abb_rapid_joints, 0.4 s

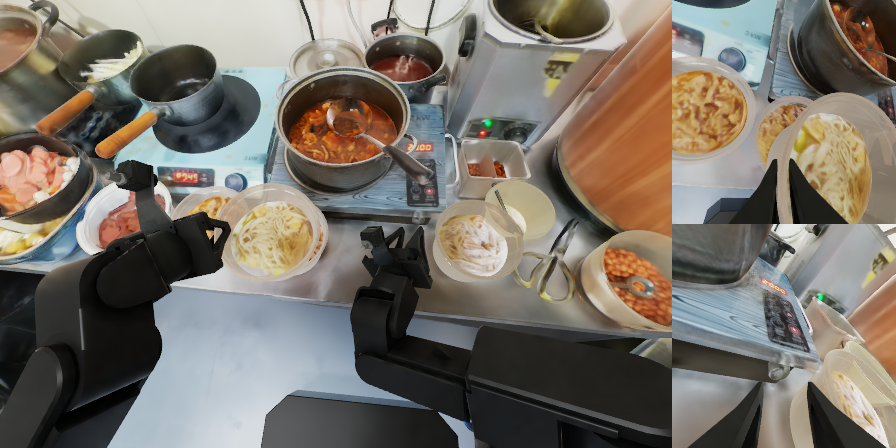R joints -47 2 109 -61 -18 -89 51, 520 -49 75, 92 -33 -20, -17 -81 56, 33. L joints 18 -30 -21 116 40 47 -69, 455 238 189, 68 -17 -72, 15 -92 36, 8. Camera 303 49 552, 43 7 -90, 9 -100 -4
T_ROB_R: MoveAbsJ [-47.1,2.0,108.6,-61.0,-18.2,-89.1,50.7], vmax, fine, tool0;
T_ROB_R: g_MoveTo 33.4;
T_ROB_L: MoveAbsJ [18.4,-30.1,-21.3,115.9,40.4,47.4,-69.0], vmax, fine, tool0;
T_ROB_L: g_MoveTo 8.1;

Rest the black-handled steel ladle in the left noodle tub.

T_ROB_R: MoveAbsJ [-33.1,2.6,84.0,-69.7,-14.3,-87.1,31.3], vmax, fine, tool0;
T_ROB_R: g_MoveTo 32.3;
T_ROB_L: g_MoveTo 0.0;
